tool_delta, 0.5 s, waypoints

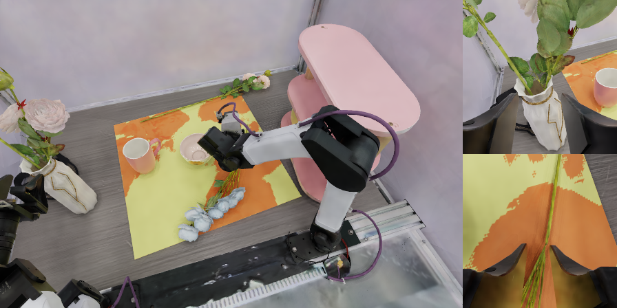R 16 682 488, 10 57 81, 98 -20 2, 28. L -433 451 252, -14 -10 98, 97 20 16, 49. Camera 736, 0 82 57, 100 0 0

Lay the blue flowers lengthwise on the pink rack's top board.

R514523509485516530500 L500500500500500500501
